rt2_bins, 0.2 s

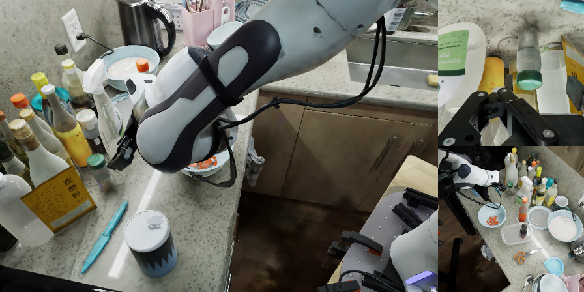R 649 312 142, 52 36 -78, -58 82 -1, 63. Camera 178 492 666, 44 -50 -74, -75 -66 0

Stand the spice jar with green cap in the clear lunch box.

0 128 128 129 128 128 128 73
